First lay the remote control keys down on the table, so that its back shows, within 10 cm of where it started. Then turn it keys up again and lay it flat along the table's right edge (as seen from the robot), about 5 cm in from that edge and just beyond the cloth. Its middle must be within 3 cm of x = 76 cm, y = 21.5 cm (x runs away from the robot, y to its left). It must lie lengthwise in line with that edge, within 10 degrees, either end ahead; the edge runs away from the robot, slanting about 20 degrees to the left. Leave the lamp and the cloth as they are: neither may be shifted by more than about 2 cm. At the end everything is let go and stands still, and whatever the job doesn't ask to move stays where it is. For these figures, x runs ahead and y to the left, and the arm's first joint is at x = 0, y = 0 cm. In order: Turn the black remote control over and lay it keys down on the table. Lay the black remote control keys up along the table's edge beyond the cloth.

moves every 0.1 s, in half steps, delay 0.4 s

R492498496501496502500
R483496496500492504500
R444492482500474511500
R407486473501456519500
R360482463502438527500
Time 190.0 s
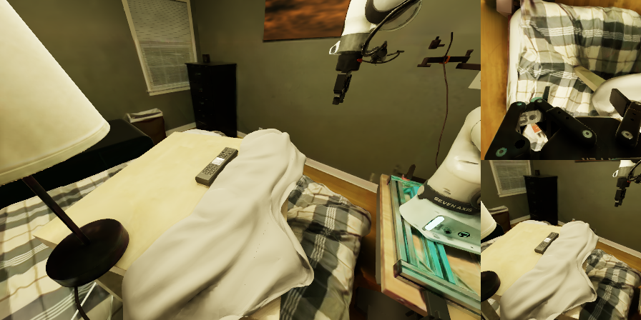C535 R595552414495598483440483422088e680467338

R329482460502426533500
R314486459501418536500
R307492459501414536500
R307502464501414536500
R305508464501414536500
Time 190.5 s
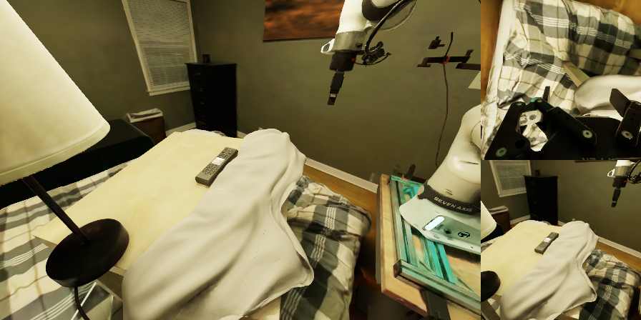C535 R582550409490598482460479411088e677467341

R304516467501414536500
R302520468501412538500
R302528468503414537500
R300534468504414539500
R306538466503418537500
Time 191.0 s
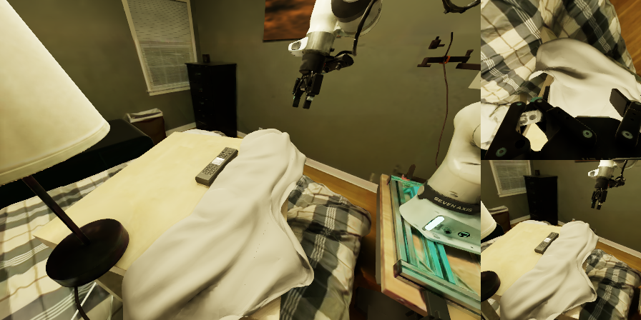C535 R549550397480594473516476404088e662466350

R312542466503420535500
R333540471501430532500
R353534474500438528500
R387522483498452522500
R412512488497462516500
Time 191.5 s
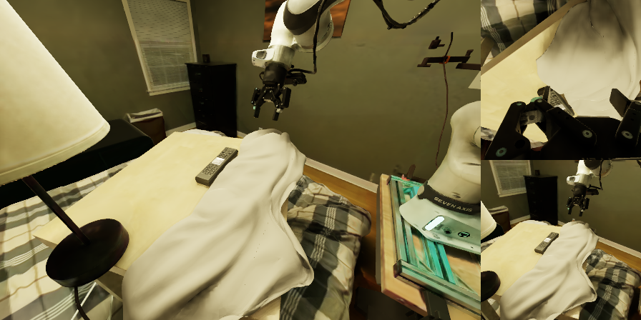C535 R517556388477590462567486427088e637471357

R441500497496474512500
R461492500495482510500
R475486501495488508500
R485484501496492506500
R489484500495494504500
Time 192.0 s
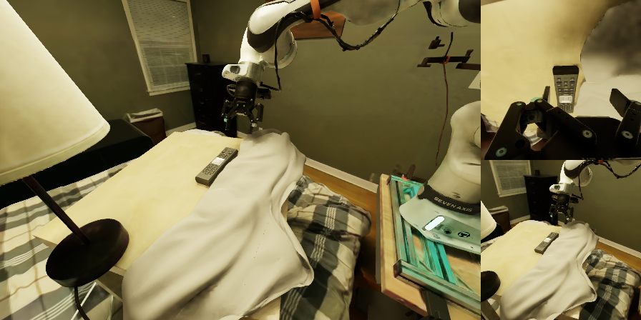C535 R496565383479587456588498452088e617481362

R490486497495496504500
R492488496495496504500
R493492498
R496496500
hold
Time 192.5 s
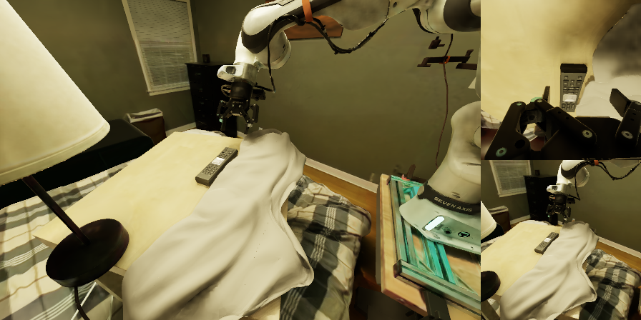C535 R493565383479587455590499456088e614484364

hold
hold
hold
hold
hold
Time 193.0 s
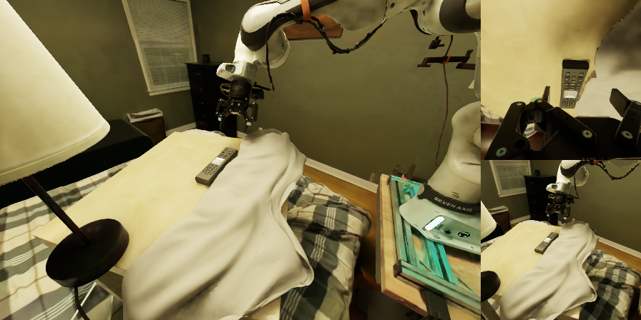C535 R492563383478586453591500458088e614484365

hold
R498506494
R496512489
R489532476502500499488
R483550466502502499488
R478564463504502499485
R476572464506504500495
R480570469506506500500
R484564474506506500500
R489550483504506500500
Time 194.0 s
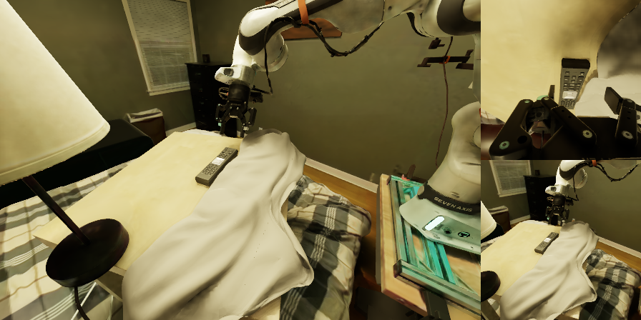C535 R491567380480585452591499459075e612485364

R492540490505506502500
R496526495505506502500
R497518499505506502500
R499510498503504503500
R499508498503504503500
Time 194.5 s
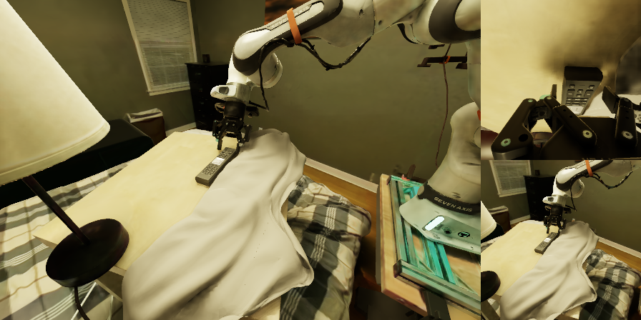C535 R488578374481586453591498459070e608488363

R499508498503504503460
R500508500505504502460
R502506499505502502460
R504504499503502501460
R507502497502500499460
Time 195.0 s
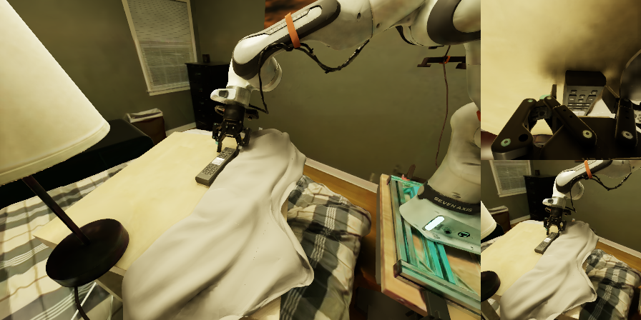C535 R487580374480586453591498458068e608489363

R508502499502500499460
R506502500502500499460
R506502500
R506502500
R504502500
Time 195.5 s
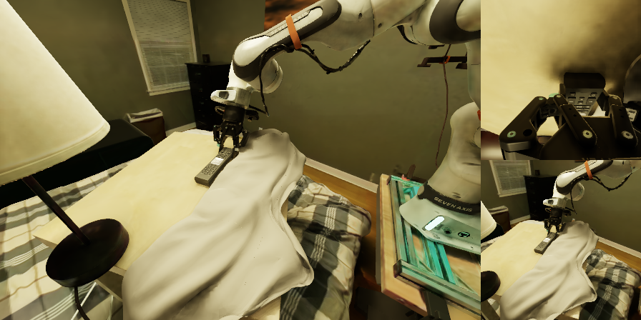C535 R486581374478586455590500457050e608488363

R503502501
R503490501499502498490
R501476502497504497490
R497444497478530487490
R491412493459556477490
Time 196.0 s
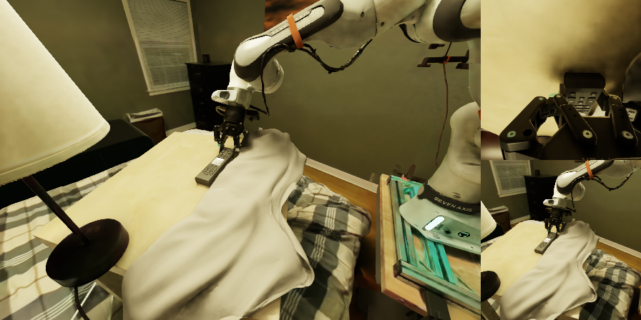C535 R487581374478586455590501457050e609488363

R487394488440578465490
R481388488428590456490
R475390484420592447490
R467394480415592440490
R458396473413586432490
R452396469409580429490
R446400465409574423490
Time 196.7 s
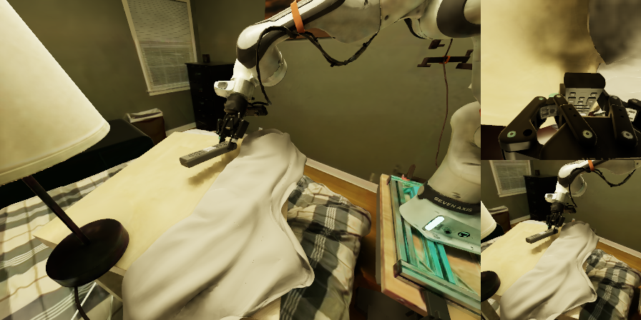C535 R486570371471576442564471429050e611486363

R442406464408568419490
R437416464406562416490
R435420464405556412490
R438430466404550408490
R439434469403544406490
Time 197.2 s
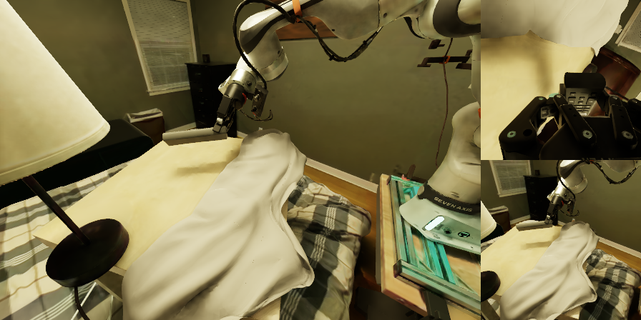C535 R480554365461555426499419441050e612486365

R445446474403538402490
R449454478403534400490
R458464486408528404490
R465468492414522408490
R474468499431514425490
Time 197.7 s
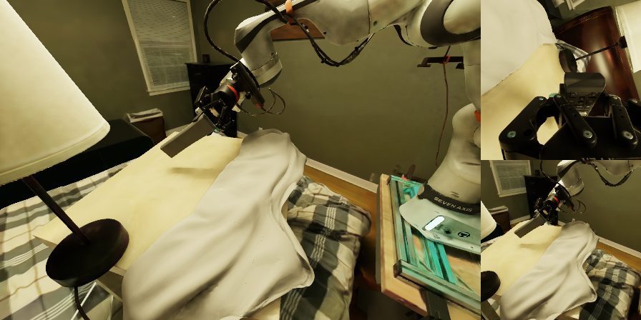C535 R471545357455533417437422503050e608490366

R480466503443510438490
R485468506459504458490
R489470506470500473490
R489470506480498486490
R489468506485496493490
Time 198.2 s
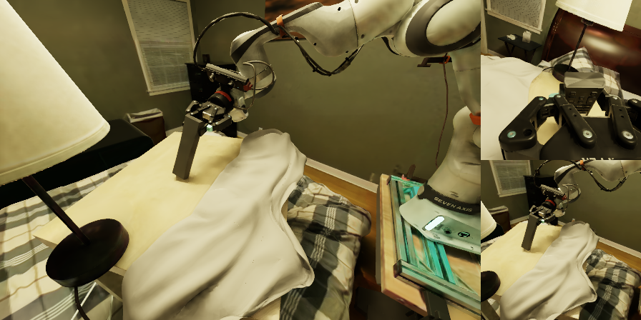C535 R466544354452519414413479544050e604494368

R489468506486496497490
R489468506487496499490
R490470508490496502490
R490474508493498503490
R491478505
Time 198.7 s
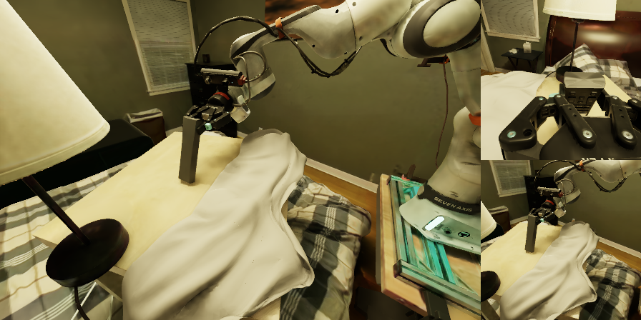C535 R466545353452517414413498549050e604495369

R494486502
R497492497
R500498496
hold
R502504499
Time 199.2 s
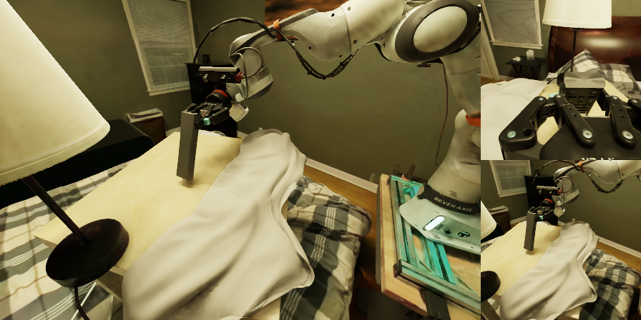C535 R465541355453512412412501547050e603497371

R502504499
R502504499
hold
hold
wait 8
R501504504
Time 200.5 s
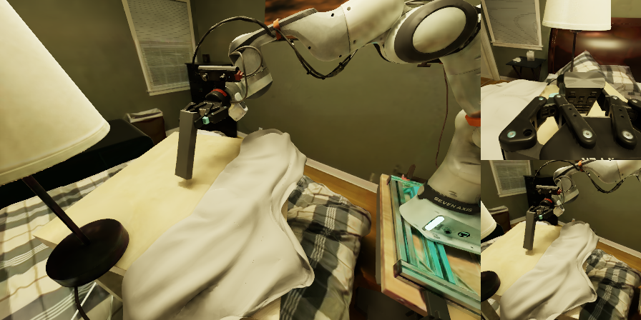C535 R465541354453511412412501547050e603498371

R505510507
R513526523
R520542537
R533548558503500501490
R543548574
R547550581508496499490
R551562584514496497490
R548574576521494492490
R547580568526494488490
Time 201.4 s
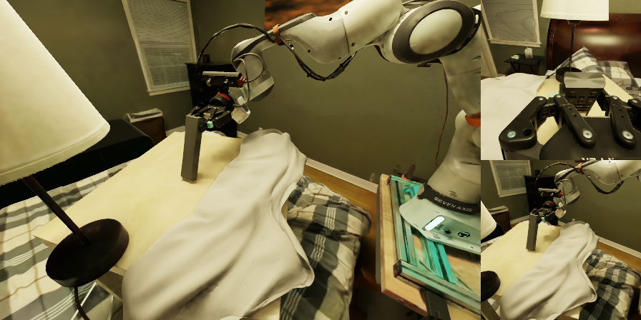C535 R467546359452513413413501549050e603498372

R541584559529494487490
R539586554531492486490
R533590548530494484490
R528592545530494484490
R521594539529496485490
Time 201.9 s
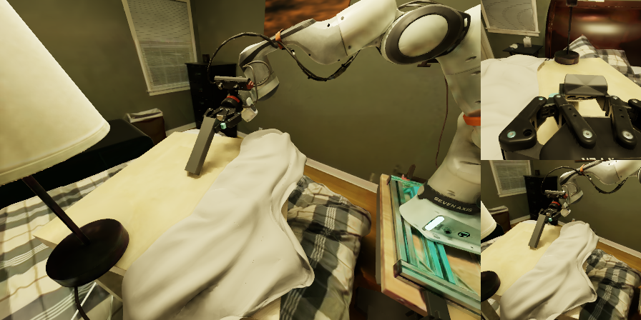C535 R474555374452522415413501549050e605498376

R515594533527496488490
R510588526522496490490
R508582521519496493490
R506570515515496494490
R502560512513496495490
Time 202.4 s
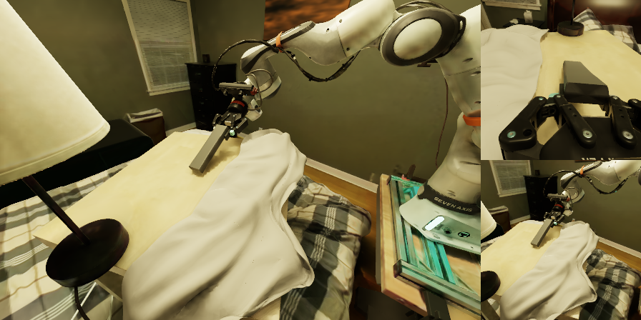C535 R480567383456537419412501548050e605499377

R501546508511498496490
R500536506510498498490
R500530506510496498490
R500528506508496499490
R500528506507496497490
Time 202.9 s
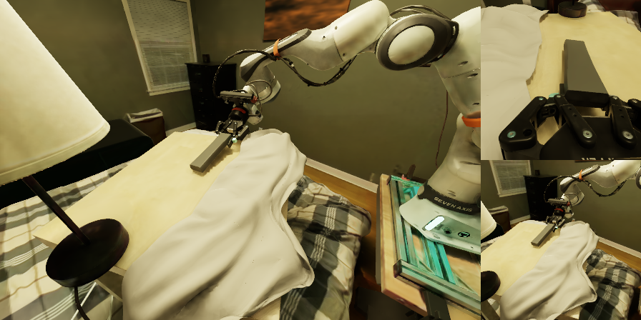C535 R482576385457543421412501548050e604501378

R500528506507496497490
R500524504507498497521
R499518503506498498521
R497510503504498499521
R494500502501500502513
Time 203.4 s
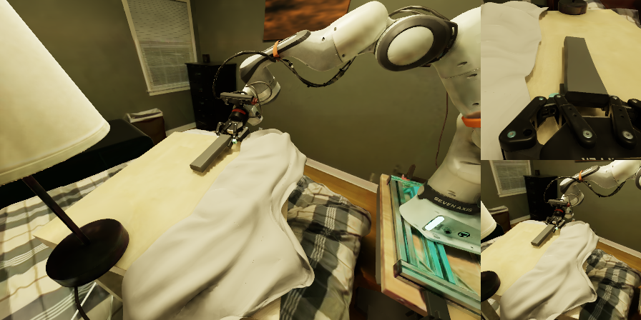C535 R482577386457544421412501548050e603501378

R495496504
R496494501
R498494501
R498494501
R500494500
